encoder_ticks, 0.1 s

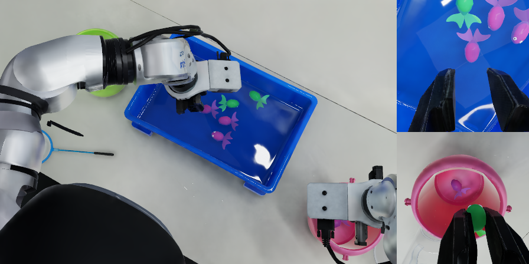R joints -87 -90 91 -11 11 4 66, 242 -239 132, 0 1 -100, 93 38 0, 14. L joints -93 37 -85 19 -67 61 -22, 318 57 74, 10 -21 -97, -88 -47 1, 31. Camera 111 -44 744, 22 11 -97, 44 -90 0
1056,1025,3079,1925,2173,2097,2804,14,990,2466,1081,2263,1281,2739,1794,31

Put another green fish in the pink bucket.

1067,1017,3088,1931,2172,2091,2800,9,992,2450,1083,2269,1286,2728,1793,32
